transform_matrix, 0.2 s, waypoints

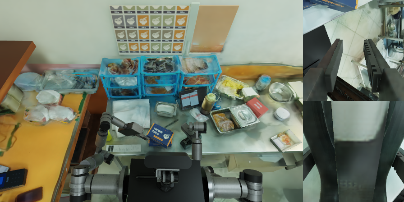R 377 -223 35, 11 -18 -98, -81 -59 2, 61. L 305 102 219, -15 -71 -69, -20 -66 72, 21. Camera -116 42 1284, 56 3 -83, 3 -100 -1
right matrix: 0.579 -0.808 0.112 0.377 -0.787 -0.589 -0.184 -0.223 0.215 0.018 -0.977 0.035; gripper: 0.061
left matrix: 0.969 -0.199 -0.146 0.305 -0.243 -0.661 -0.710 0.102 0.044 0.724 -0.689 0.219; gripper: 0.021

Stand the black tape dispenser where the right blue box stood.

right matrix: 0.569 -0.813 0.125 0.377 -0.791 -0.582 -0.191 -0.223 0.227 0.010 -0.974 0.031; gripper: 0.020
left matrix: 0.967 -0.194 -0.167 0.305 -0.255 -0.670 -0.697 0.102 0.024 0.716 -0.697 0.217; gripper: 0.022
